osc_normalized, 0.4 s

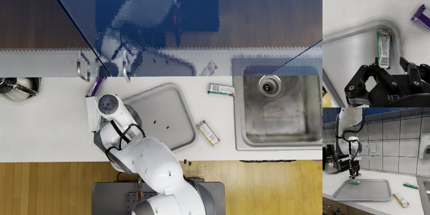R 503 171 67, 2 5 -100, 99 12 3, 61. Camera 360 -14 1414, 12 -1 -99, 0 -100 1

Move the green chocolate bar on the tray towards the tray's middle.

[0.000, 0.000, -0.001, -0.002, 0.001, -0.003, -0.39]
